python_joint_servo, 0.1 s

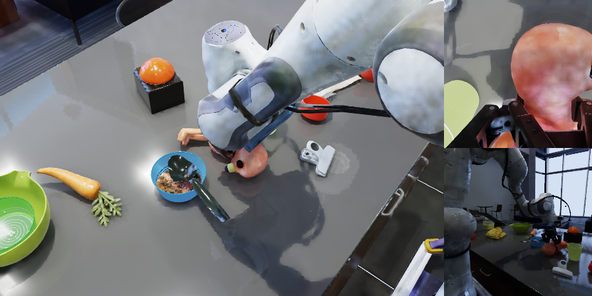R joints 2 11 -18 -133 -10 147 0, 507 -174 41, 0 -17 -98, 14 98 -17, 44. Camera 128 346 760, 43 -51 -74, -77 -64 0
arm.servo_j([0.033, 0.189, -0.317, -2.316, -0.180, 2.557, 0.001])
arm.gripper.move(0.044)

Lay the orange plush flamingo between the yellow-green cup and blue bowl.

arm.servo_j([0.034, 0.197, -0.313, -2.329, -0.176, 2.570, 0.019])
arm.gripper.move(0.006)
